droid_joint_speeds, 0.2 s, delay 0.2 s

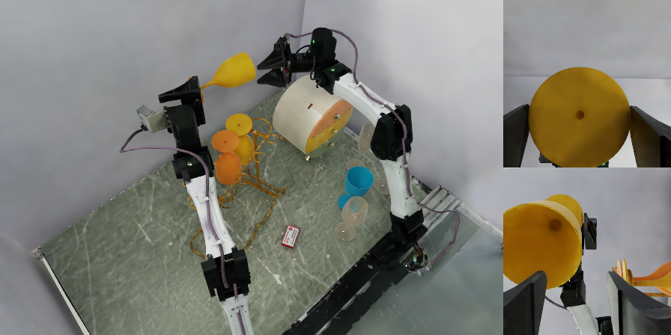R joints -7 126 122 4 -61 92, 561 -207 400, 58 81 1, -2 2 -100, 45. L joints -24 132 144 -14 6 -90, 589 7 438, 88 -48 -3, 3 0 100, 75. Camera -65 369 1153, 43 -37 -82, -65 -76 0

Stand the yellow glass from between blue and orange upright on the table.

[0.09, 0.06, 0.08, -0.03, 0.08, 0.00, 0.47, 0.00, 0.00, 0.00, 0.00, 0.00, 0.00, 0.31]
